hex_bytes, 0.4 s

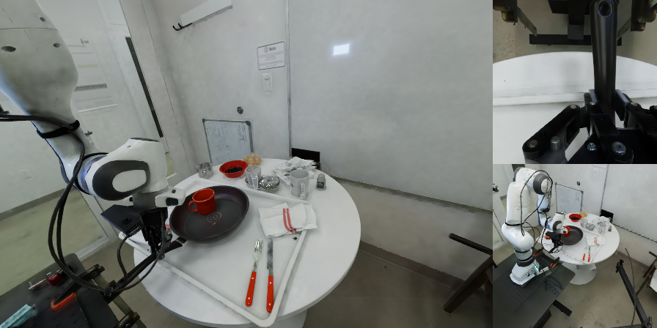R -327 443 373, -16 96 -21, -83 -2 55, 26. Camera 517, -6 44 90, 99 14 0

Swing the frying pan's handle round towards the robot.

80080380180F7FB806FFF
